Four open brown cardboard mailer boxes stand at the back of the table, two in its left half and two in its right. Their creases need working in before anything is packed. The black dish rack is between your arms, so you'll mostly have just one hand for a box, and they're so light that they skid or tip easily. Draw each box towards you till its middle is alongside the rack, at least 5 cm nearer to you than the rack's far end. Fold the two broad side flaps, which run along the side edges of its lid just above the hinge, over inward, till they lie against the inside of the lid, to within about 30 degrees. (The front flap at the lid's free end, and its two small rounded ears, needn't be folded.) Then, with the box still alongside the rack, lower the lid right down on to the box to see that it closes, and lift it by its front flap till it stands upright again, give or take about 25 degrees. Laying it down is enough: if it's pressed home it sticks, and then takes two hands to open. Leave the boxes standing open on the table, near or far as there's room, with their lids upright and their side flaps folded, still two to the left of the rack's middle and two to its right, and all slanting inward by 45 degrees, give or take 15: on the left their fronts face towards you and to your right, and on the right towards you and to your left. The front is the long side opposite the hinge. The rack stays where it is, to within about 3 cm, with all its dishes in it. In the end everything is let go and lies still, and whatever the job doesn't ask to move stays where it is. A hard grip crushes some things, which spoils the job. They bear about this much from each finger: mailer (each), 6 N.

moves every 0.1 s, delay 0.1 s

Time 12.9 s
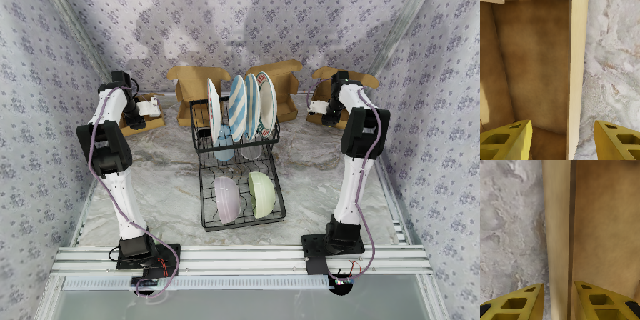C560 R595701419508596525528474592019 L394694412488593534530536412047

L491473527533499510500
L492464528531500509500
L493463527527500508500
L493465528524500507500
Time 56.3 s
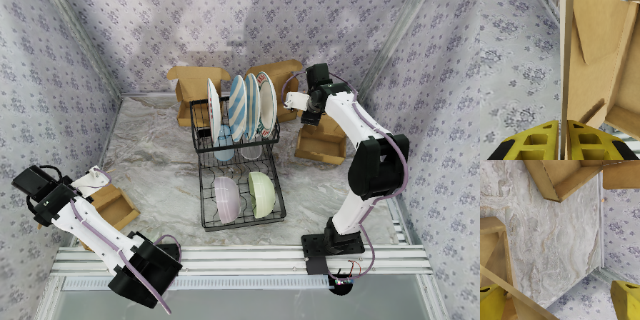C560 R567666405512579560519439577072 L375662319453576545555565448002

R517496509512499496500 L496496501
R515493510513499495500 L498498500
R515495509512499495500
R515496508511500494500
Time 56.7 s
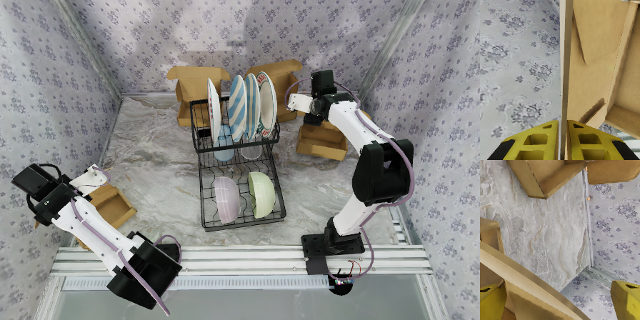C560 R569665406512573567518432571072 L374661319451575544554566449002

R515499506508500494500
R514500505506501495500
R513503502503501495500
R513506499501501495500
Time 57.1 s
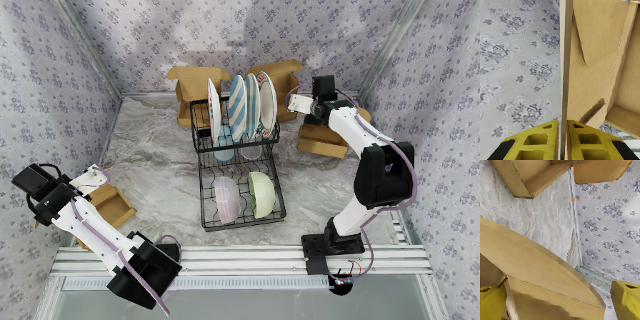C560 R570665408513566574516425564072 L374661319451575544554566449002

R512505497500500496500
R511504497499500496500
R511502498499501497500
R511502498499501497500
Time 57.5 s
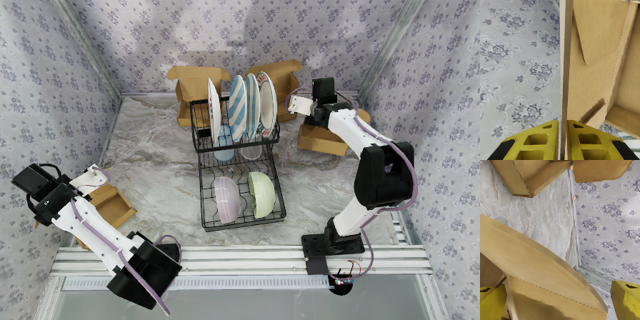C560 R570666408514566574515425564072 L374661319451575544554566449002

R511502498499501497500
R511502498499501497500
R509501498
R505501499
